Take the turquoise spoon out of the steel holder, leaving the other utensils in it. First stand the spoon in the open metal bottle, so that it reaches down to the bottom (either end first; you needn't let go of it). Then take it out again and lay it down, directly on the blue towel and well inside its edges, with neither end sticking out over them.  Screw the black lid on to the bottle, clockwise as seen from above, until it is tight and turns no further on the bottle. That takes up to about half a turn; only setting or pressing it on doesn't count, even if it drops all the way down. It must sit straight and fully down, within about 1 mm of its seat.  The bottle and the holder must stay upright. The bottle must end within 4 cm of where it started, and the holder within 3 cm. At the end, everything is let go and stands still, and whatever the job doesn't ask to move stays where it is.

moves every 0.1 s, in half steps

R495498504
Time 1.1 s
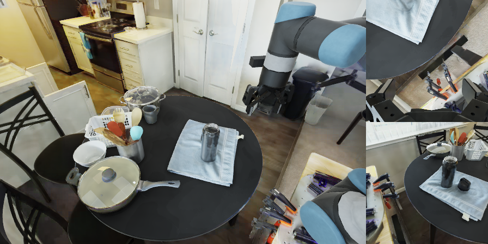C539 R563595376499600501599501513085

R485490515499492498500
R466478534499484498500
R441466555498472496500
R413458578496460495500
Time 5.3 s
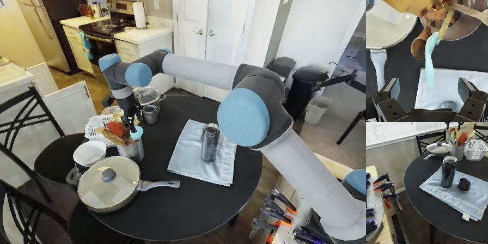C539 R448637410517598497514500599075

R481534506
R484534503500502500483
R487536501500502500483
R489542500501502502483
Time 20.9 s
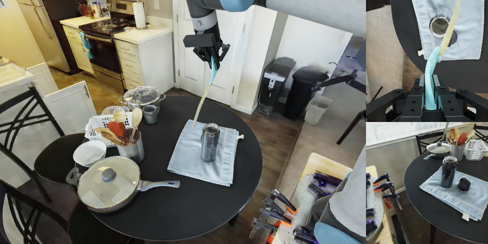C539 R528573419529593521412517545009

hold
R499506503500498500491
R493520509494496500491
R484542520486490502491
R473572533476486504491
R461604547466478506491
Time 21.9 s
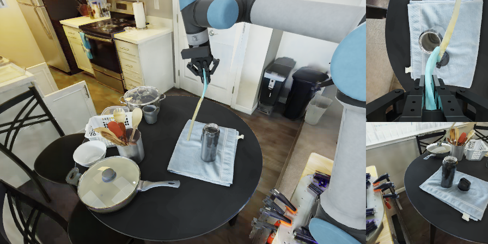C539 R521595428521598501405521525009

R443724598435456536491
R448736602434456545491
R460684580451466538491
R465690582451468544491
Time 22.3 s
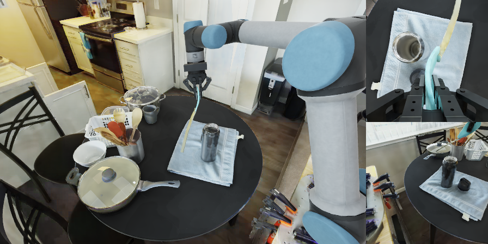C539 R515620439508597478400509504009

R469698582454468552491
R473716590455466562491
R479732595456466571491
R486736597461470577491
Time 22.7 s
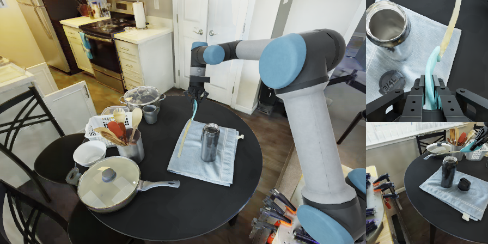C539 R512645449490591460402485491009

R495732596467474581491
R501722591474480583491
R508710586482486581491
R513694577489490578491
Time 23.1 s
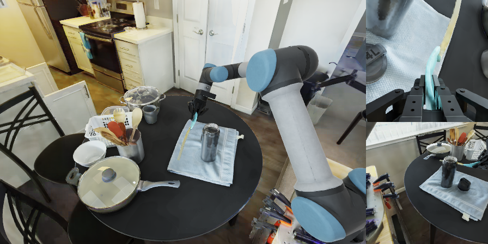C539 R512671460466578447413452486009

R517676571493494572491
R519654561499498565491
R519632551502500556491
R519606540502502545491
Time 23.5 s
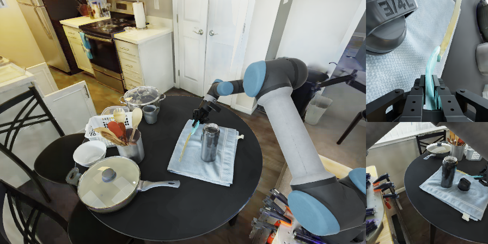C539 R514689468447565445430430485009

R514578529502502532491
R510552518501502519491
R505532511500502511491
R502520506
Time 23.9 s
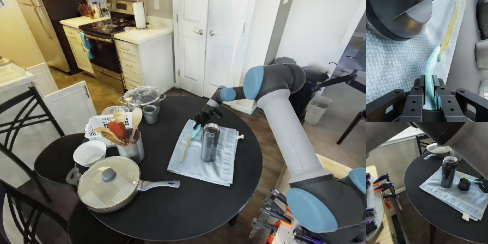C539 R515696471440559446438423485009

R501512502
R500510500
R500508500
R500508500
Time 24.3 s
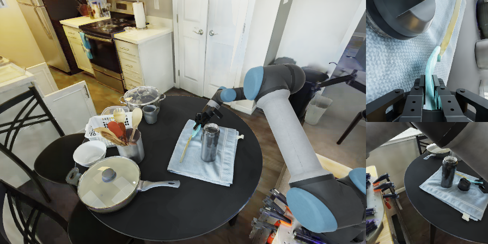C539 R515697471439559447438423485009

R500506500
hold
hold
hold
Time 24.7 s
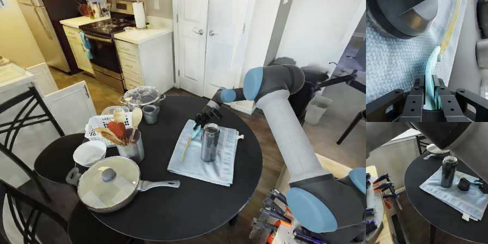C539 R515698471439558446439423485009

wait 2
R500500500
R500502500
R500504500
R500506500
R500506500
R500508500
R500508500
R500510500
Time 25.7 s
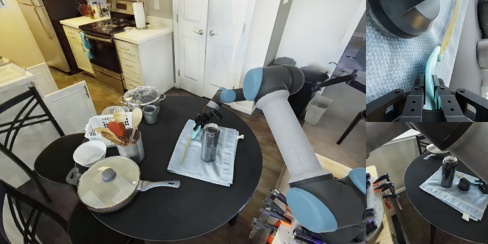C539 R515699471439558446439423485009

R500510500
R500510500
R500510500
R500510500
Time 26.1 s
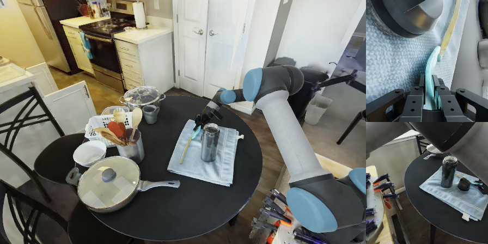C539 R515700471439558446439423485009

R500510500
R500510500
R500500500
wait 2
R501496497
R501494497
R501492497
R499492498
R500492500
R500492500
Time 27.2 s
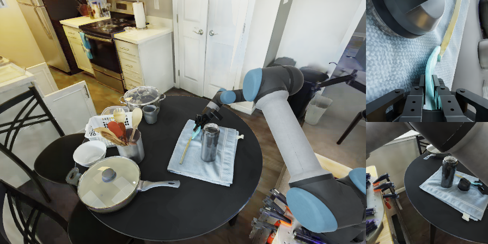C539 R515700471439558446439422485009

R503484503500500500514
R506476504500500500514
R523464514500500500519
R540456522500500500519
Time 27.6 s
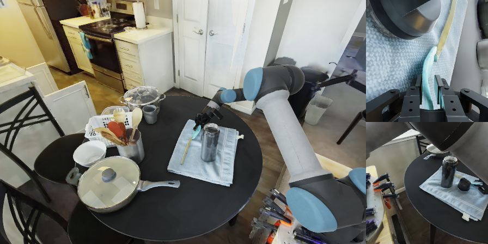C539 R516698471439558446439422486019

R552442530506502493519
R558428534512502486513
R547420530521506474516
R535418522528508464515
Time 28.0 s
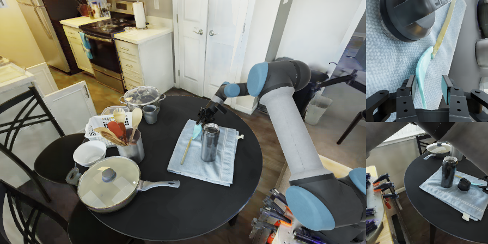C539 R522692474441562448436425484034

R524418516532510456515
R517418510534512453514
R511418506536512450514
R509416505537512450513
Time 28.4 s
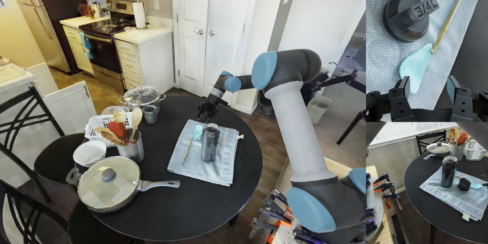C539 R525683476451577459423440478049

R506436504529510462507
R503454503521506474507
R501472502513504484500
R500484500507502491500
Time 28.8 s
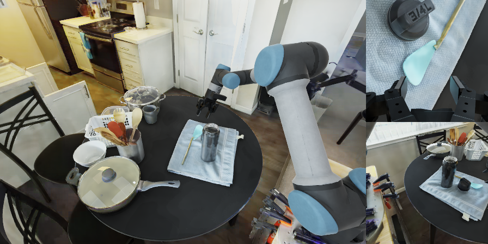C539 R525675477463588471414456475056

R499492498
R499494498
R497496499
hold
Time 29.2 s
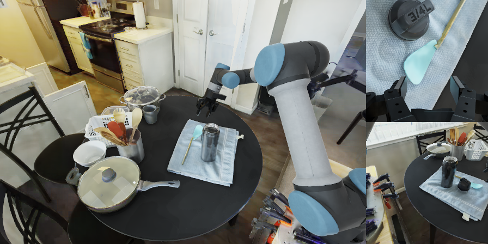C539 R525675477465589472413458475056

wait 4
R500502500501498502500
R501502497503494503500
R502502495505486502500
R502504490510478502500
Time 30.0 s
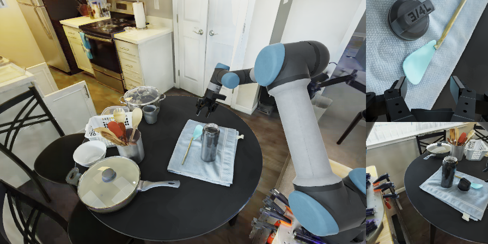C539 R525675476465589472414457472056

R503504486514468503500
R503504481519460503500
R503504475524450505500
R504504472526442504500
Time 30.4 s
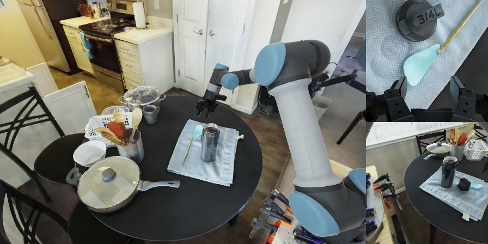C539 R525675474468591473420459456056

R504504468530434505500
R505504465532426504500
R507504465534420503500
R508504462534414503500
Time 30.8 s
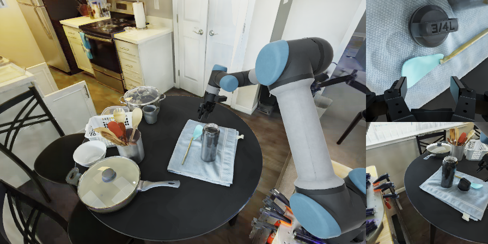C539 R526675471473593476438464430056

R510504461534410503500
R509504459534406503500
R511502459533402501500
R511502459533400501500
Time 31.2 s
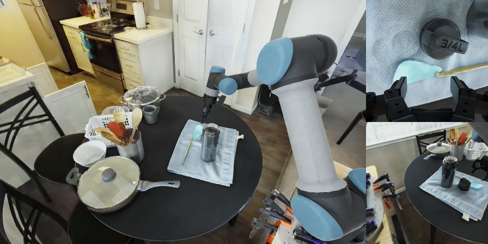C539 R527676466480596481470475408056

R513500458532400499500
R513500458530400498500
R513498460529402497500
R513498460526402495500
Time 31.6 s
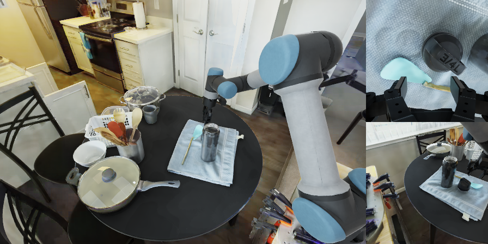C539 R528676461487598486510488401056

R514496461526406494500
R515496463524408494500
R514496466521414493500
R515494468518420492500
